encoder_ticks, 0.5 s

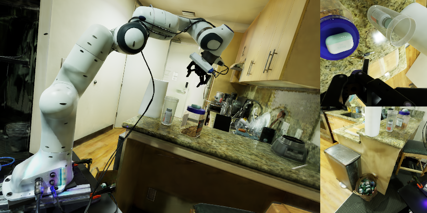R joints -23 22 6 -63 31 88 -25, 678 -70 324, 20 51 -83, -19 86 48, 88. Camera -201 -675 341, 72 67 -19, 70 -69 22
1784,2303,2121,1326,2398,3051,1768,88

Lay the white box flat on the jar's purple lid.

1777,2323,2126,1358,2404,3032,1769,88
